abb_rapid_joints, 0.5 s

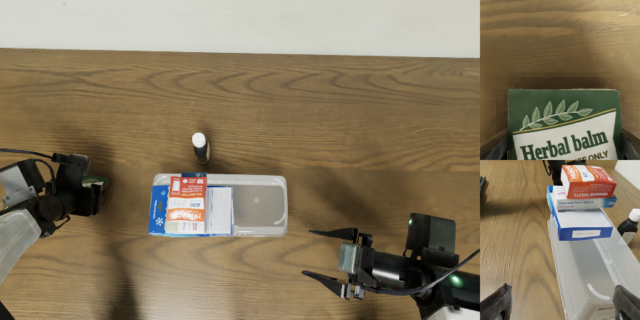R joints -10 63 37 -53 -72 -89, 198 -124 189, 23 92 -31, 97 -19 15, 66. L joints 26 99 48 -12 17 31, 342 373 20, 49 -7 -87, -13 -99 1, 58. Camera 160 4 765, 34 1 -94, 3 -100 0
T_ROB_R: MoveAbsJ [-10.1,62.7,37.1,-53.2,-71.8,-89.5], vmax, fine, tool0;
T_ROB_R: g_MoveTo 66.4;
T_ROB_L: MoveAbsJ [26.3,99.3,47.6,-12.3,17.1,30.6], vmax, fine, tool0;
T_ROB_L: g_MoveTo 57.6;

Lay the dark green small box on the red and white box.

T_ROB_R: g_MoveTo 65.5;
T_ROB_L: MoveAbsJ [27.4,92.1,51.1,-23.3,17.8,31.8], vmax, fine, tool0;
T_ROB_L: g_MoveTo 52.0;
